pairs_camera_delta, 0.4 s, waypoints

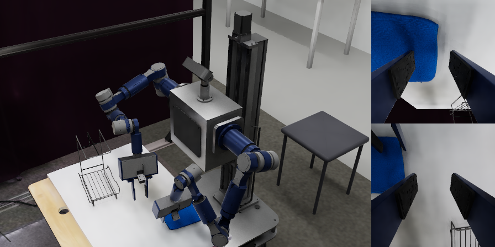R -188 297 1822, 3 96 29, -92 14 -36, 46. L -73 388 1828, -18 58 80, -88 27 -39, 46. Base. Head 0 48. Camera 1402, 0 -83 -56

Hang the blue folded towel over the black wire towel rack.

R: position x=+77 y=+53 z=+67 rotation rx=+6.9 ry=+3.2 rz=-1.2 grip=+1 | L: position x=-2 y=+1 z=+1 rotation rx=+0.0 ry=-0.2 rz=+0.0 grip=+1 | base forward=+0 left=+0 turn_left=+0.0 | head pan=+0.0 tilt=-0.1
